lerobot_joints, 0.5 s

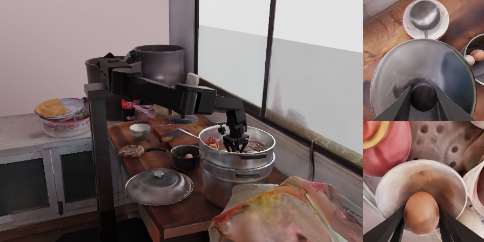R joints -85 66 99 -74 24 75 -25, 407 -519 261, 1 -1 -100, 97 25 0, 44. L joints 34 -41 -51 112 49 18 -69, 431 153 238, 44 -30 -85, -57 -82 -1, 34. Camera -326 -1710 923, 35 87 -34, 93 -37 0
{"right_j1.pos": -85.3, "right_j2.pos": 65.7, "right_j3.pos": 98.9, "right_j4.pos": -73.9, "right_j5.pos": 24.0, "right_j6.pos": 75.2, "right_j7.pos": -24.6, "right_grip.pos": 44, "left_j1.pos": 34.5, "left_j2.pos": -41.1, "left_j3.pos": -50.7, "left_j4.pos": 111.6, "left_j5.pos": 48.7, "left_j6.pos": 17.6, "left_j7.pos": -68.6, "left_grip.pos": 34}

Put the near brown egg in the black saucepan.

{"right_j1.pos": -87.6, "right_j2.pos": 67.1, "right_j3.pos": 96.2, "right_j4.pos": -74.7, "right_j5.pos": 20.5, "right_j6.pos": 79.4, "right_j7.pos": -21.7, "right_grip.pos": 40, "left_j1.pos": 34.2, "left_j2.pos": -41.0, "left_j3.pos": -50.8, "left_j4.pos": 111.7, "left_j5.pos": 48.4, "left_j6.pos": 17.9, "left_j7.pos": -68.5, "left_grip.pos": 30}
